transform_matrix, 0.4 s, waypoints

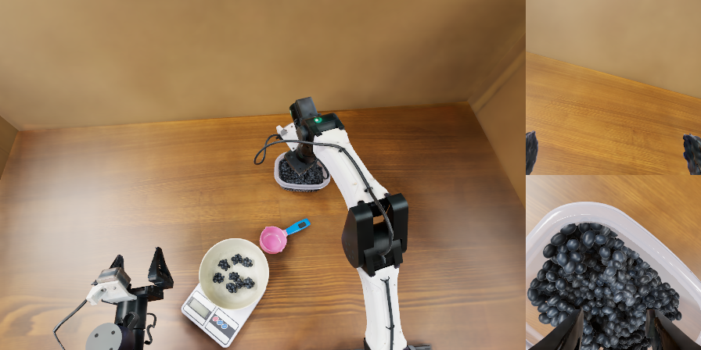R 508 -135 98, 23 4 -97, 55 -83 10, 36. L 246 259 195, 100 3 -8, 5 -97 25, 88. Camera 71 -4 865, 47 -2 -88, -7 -100 -1
right matrix: 0.801 0.552 0.232 0.508 0.559 -0.828 0.040 -0.135 0.214 0.097 -0.972 0.098; gripper: 0.036
left matrix: 0.071 0.052 0.996 0.246 0.251 -0.967 0.033 0.259 0.965 0.248 -0.082 0.195; gripper: 0.088

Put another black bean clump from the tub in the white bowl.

right matrix: 0.804 0.554 0.215 0.510 0.561 -0.827 0.032 -0.138 0.196 0.095 -0.976 0.074; gripper: 0.032
left matrix: 0.070 0.050 0.996 0.246 0.251 -0.967 0.031 0.258 0.965 0.248 -0.080 0.195
